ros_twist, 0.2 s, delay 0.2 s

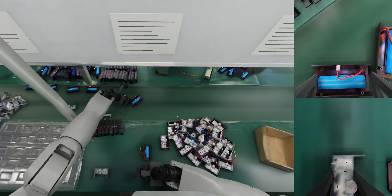R 193 53 22, 1 49 -87, 100 -1 0, 28. L 658 213 5, 43 -33 -84, -61 -79 0, 76. Base. Head 0 60. Camera 163 62 878, 49 -1 -87, 0 -100 1

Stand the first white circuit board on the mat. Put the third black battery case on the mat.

right_twist: {linear: {x: 0.000, y: 0.000, z: 0.000}, angular: {x: 0.00, y: 0.00, z: 0.00}}
right_gripper: {position: 0.000}
left_twist: {linear: {x: 0.000, y: 0.000, z: 0.000}, angular: {x: 0.00, y: 0.00, z: 0.00}}
left_gripper: {position: 0.077}
cmd_vel: {linear: {x: 0.000, y: 0.000}, angular: {z: 0.00}}
head: {pan: 0.00, tilt: 0.00}
